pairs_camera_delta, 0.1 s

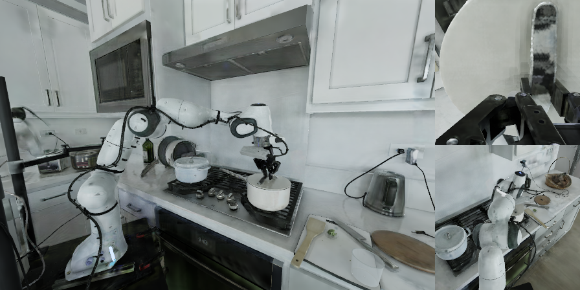R 245 150 779, 21 93 31, -61 -12 78, 23. Camera 459, -1 -99 -16

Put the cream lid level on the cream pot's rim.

position x=-4 y=+2 z=+1 rotation rx=+0.1 ry=-0.2 rz=+0.0 grip=-23
